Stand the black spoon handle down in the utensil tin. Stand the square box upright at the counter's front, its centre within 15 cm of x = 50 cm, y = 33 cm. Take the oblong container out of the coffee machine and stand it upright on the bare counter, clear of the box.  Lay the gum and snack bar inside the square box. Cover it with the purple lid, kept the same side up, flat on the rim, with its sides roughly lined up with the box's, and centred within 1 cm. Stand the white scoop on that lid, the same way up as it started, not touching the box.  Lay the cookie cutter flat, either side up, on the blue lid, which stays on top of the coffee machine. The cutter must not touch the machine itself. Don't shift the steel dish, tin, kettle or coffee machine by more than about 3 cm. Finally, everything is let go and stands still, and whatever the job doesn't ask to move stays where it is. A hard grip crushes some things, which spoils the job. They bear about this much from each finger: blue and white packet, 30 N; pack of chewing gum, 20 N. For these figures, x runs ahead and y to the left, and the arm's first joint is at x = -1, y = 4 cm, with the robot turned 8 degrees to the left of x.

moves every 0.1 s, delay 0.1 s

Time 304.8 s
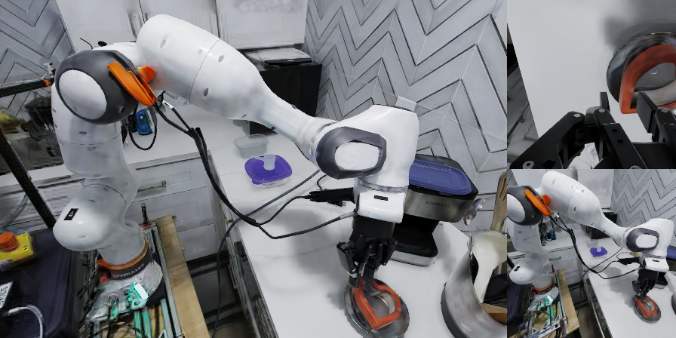C535 R553624319492594466593520532033e444528359

R511502490503501504500
R509502493503500504500
R508502495503500504500
R508502496503500504500
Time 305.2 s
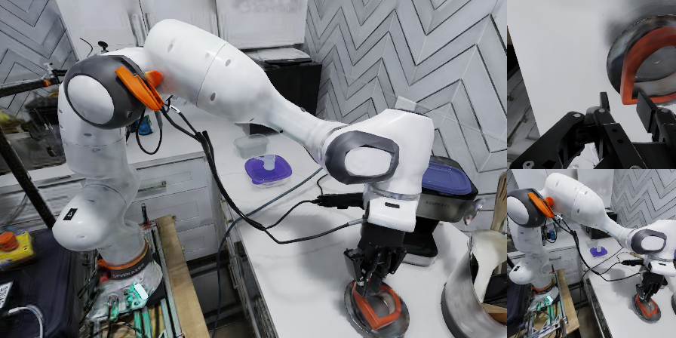C535 R555625315490594467593521529033e447530358

R508502495503500504500
R508502495503500504500
R507502497503500503500
R506503500502499503500
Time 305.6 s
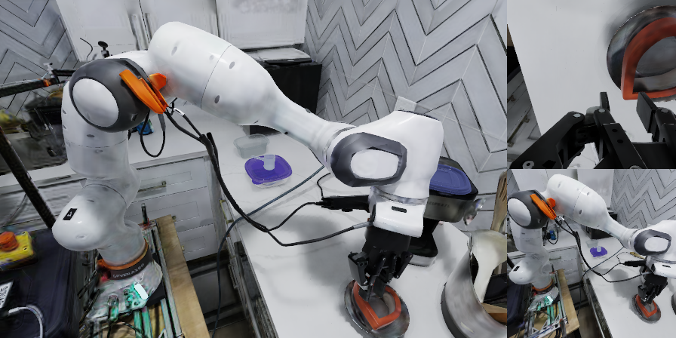C535 R556625313489594467594521528033e448531357

R505502502502499503500
R504502503502499503500
R504501503502499503500
R503501503502499503500
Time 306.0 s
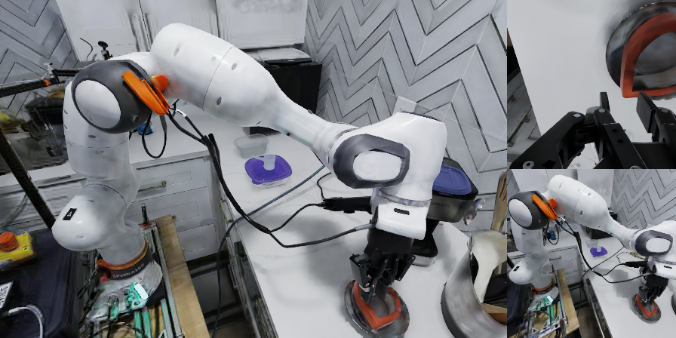C535 R556625313488594467594522528033e449532357

R504502503502499502500
R503502502
R502501501
hold
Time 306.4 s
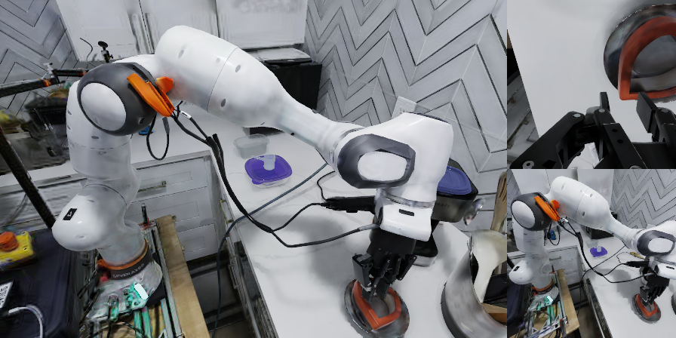C535 R557625313487594469593523529033e451533357

hold
hold
hold
hold
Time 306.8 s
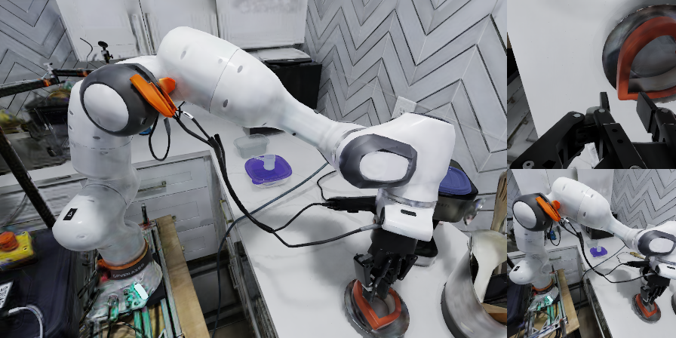C535 R558625314486594469593523529033e452533357

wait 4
R499502502499501500500
R499505503499502499500
R499511505497505498500
R499518507495509497500
R499519506494509497500
R501519504494508496500
R502513500495505496500
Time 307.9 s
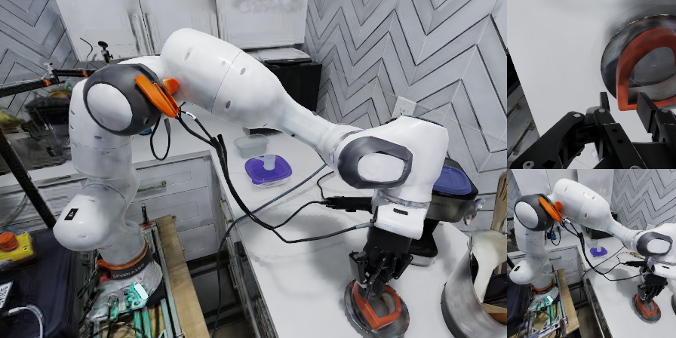C535 R557628316485594468595523523033e452533358

R503509496495503497500
R502505495496502497500
R503503495496501497500
R503503495496501497500
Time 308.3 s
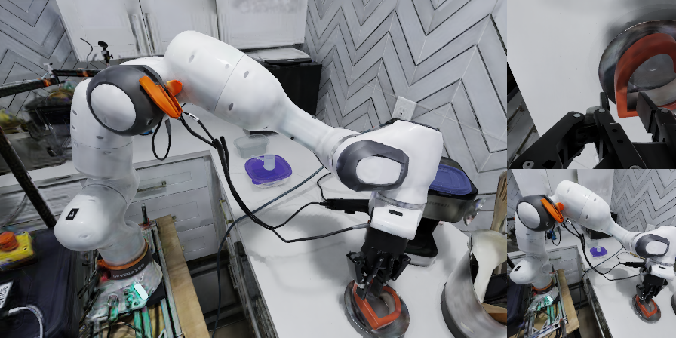C535 R557630317485593467595523520033e452534359

R502504496497501498500
R500508497497501498500
R499510499
R497514499
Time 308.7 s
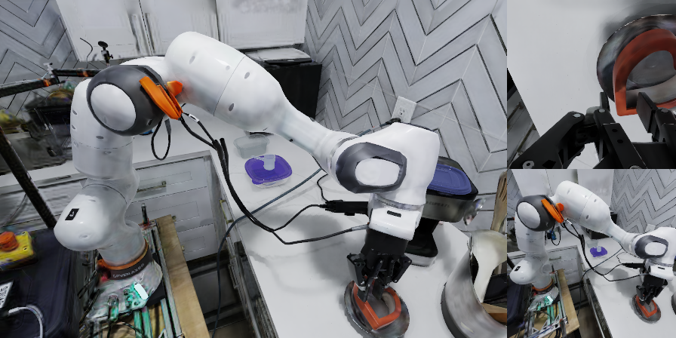C535 R557631316486593465596521519033e452534359

R496517500
R496516500
R497514499
R498512499
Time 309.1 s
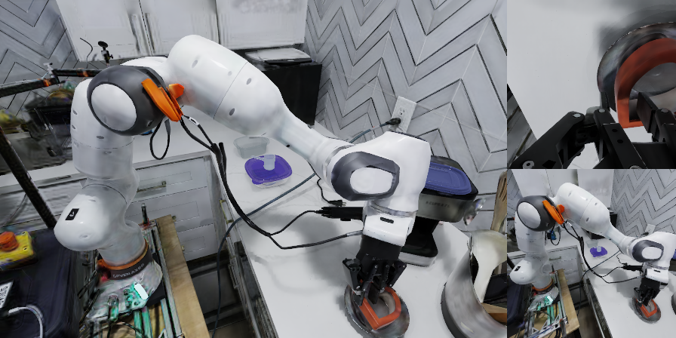C535 R556636316486593465596521518033e453534359

R499511499
R499508499
R500505499
R501502499
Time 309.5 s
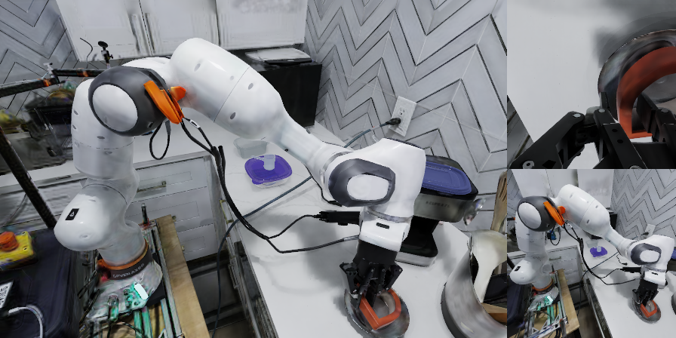C535 R555639316486593465596521518033e453534359

hold
hold
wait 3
R501501500500500500467
R500501500500500500467
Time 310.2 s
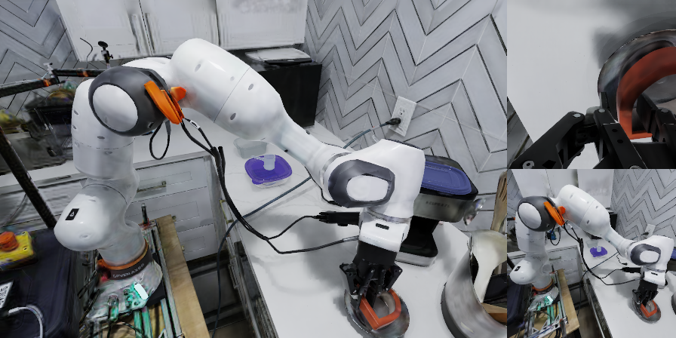C535 R556639316487593464596521518031e453534359

R500501500500500500471
R500500500500500500481
R500500500500500500488
R500500500500500500488
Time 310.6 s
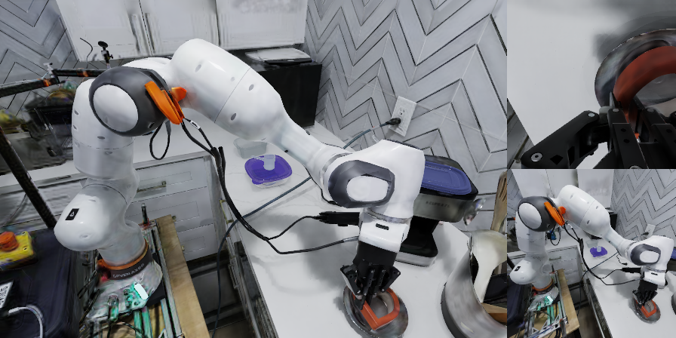C535 R556639316487593464596521518012e453534359

R500500500500500500488
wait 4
R500494500
R500488500
R500475500
R500461500
R498458501
R496460502
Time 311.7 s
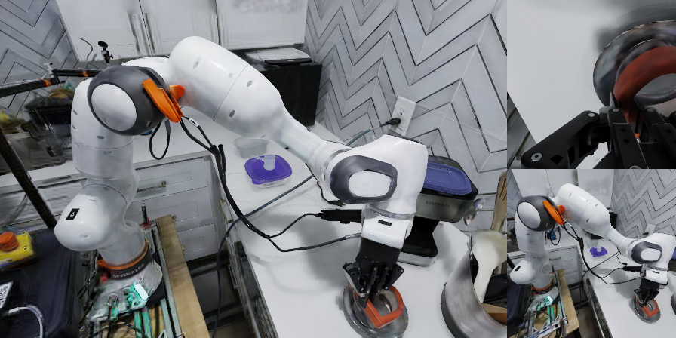C535 R557635316488592464596520518012e452533359

R495472502
R495483501501498503490
R495491501501498503490
R495494501501498503490
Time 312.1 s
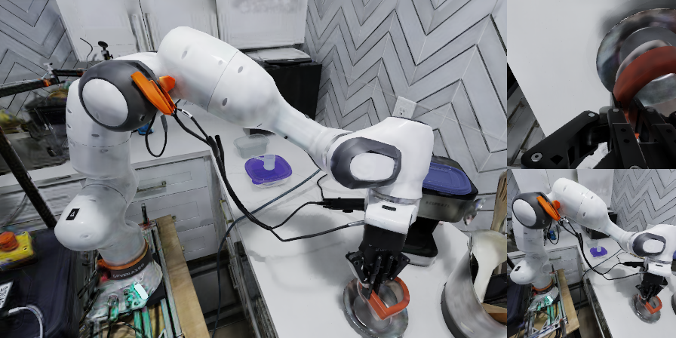C535 R557628316489592464597519517012e450532359

R496494501501498503490
R496494501501498503490
R497494501501498503490
R498495501
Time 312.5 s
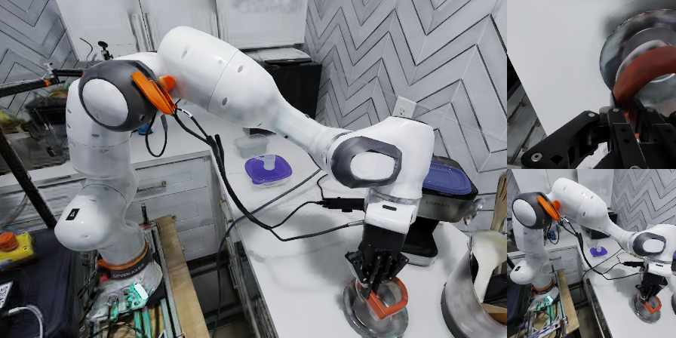C535 R556628316487592464596520518012e450532359

R499497501
hold
hold
hold
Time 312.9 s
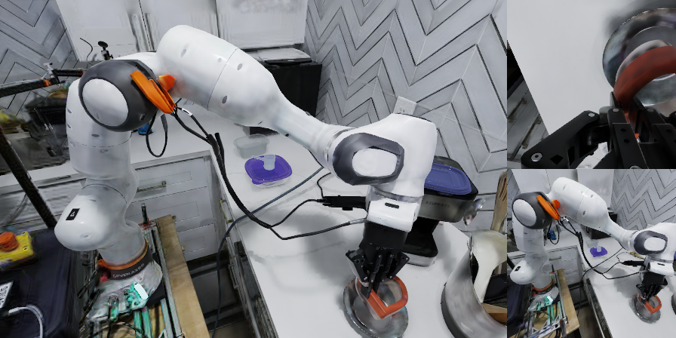C535 R556627316486592464596522519012e450532359

hold
hold
hold
hold
hold
